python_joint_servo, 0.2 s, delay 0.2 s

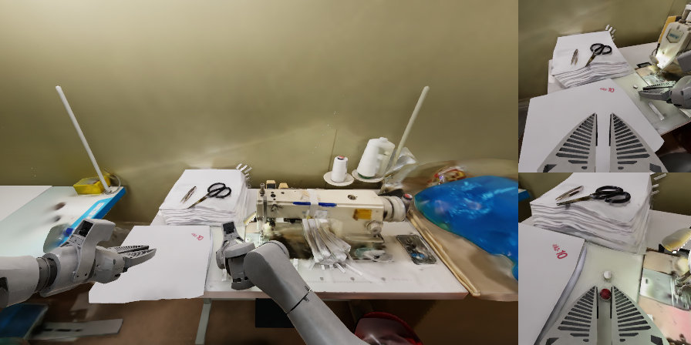R joints -40 5 -40 -96 31 -57 -40, 554 142 20, 66 24 -71, 34 -94 0, 22. L joints 87 35 -40 -140 -33 63 -30, 443 349 153, 70 -27 -67, -36 -93 0, 21. Base. Camera 52 24 664, 85 1 -53, 0 -100 -1
right.servo_j([-0.698, 0.089, -0.704, -1.684, 0.544, -0.999, -0.700])
right.gripper.move(0.022)
left.servo_j([1.519, 0.619, -0.706, -2.449, -0.575, 1.095, -0.517])
left.gripper.move(0.021)
base.move(0.000, 0.000, 0.000)

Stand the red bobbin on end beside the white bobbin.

right.servo_j([-0.698, 0.094, -0.693, -1.715, 0.553, -1.035, -0.718])
right.gripper.move(0.023)
left.gripper.move(0.023)
